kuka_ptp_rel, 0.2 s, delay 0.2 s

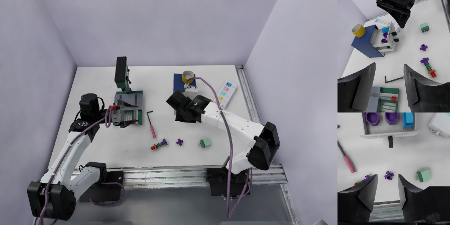R joints 50 84 73 -57 28 52, 244 -100 184, 59 -5 -81, -12 -99 -3, 39. L joints -8 54 40 -12 69 49, 225 120 257, 18 -97 -14, -90 -11 -41, 55. Camera -184 -2 954, 51 -2 -86, -3 -100 1

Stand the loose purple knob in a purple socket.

R: PTP_REL {A1 2.14, A2 0.87, A3 -2.22, A4 0.83, A5 -0.04, A6 3.51}
R: GRIP(39.2)
L: GRIP(56.3)
